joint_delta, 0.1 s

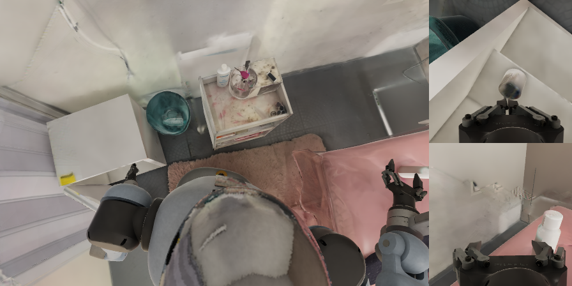R joints -150 61 92 132 74 -5 7, 254 -571 968, 82 -35 -45, -39 -92 1, 84. L joints 87 -71 -35 -42 103 12 -19, 112 526 383, 60 33 -73, -76 51 -40, 6. Camera 113 36 1684, 16 3 -99, 17 -98 0

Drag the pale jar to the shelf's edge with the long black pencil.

R500500500500500500500501 L517502495477491482509494
